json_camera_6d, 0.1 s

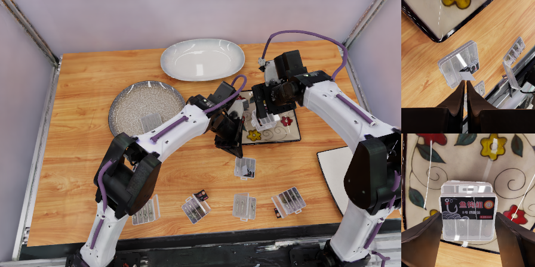R 218 -71 825, -18 3 98, 94 -28 18, 65. L 122 59 780, 62 41 67, 74 0 -68, 0. Camera 795, 0 -40 -91
{"right": {"position": [0.218, -0.071, 0.825], "rotation": [-0.276, -0.961, -0.022, 0.944, -0.275, 0.181], "gripper": 0.065}, "left": {"position": [0.122, 0.059, 0.780], "rotation": [0.279, -0.910, 0.306, 0.735, -0.002, -0.678], "gripper": 0.000}}

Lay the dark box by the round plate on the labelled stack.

{"right": {"position": [0.218, -0.067, 0.829], "rotation": [-0.278, -0.960, -0.014, 0.944, -0.276, 0.178], "gripper": 0.051}, "left": {"position": [0.122, 0.059, 0.780], "rotation": [0.279, -0.910, 0.306, 0.735, -0.002, -0.678], "gripper": 0.000}}
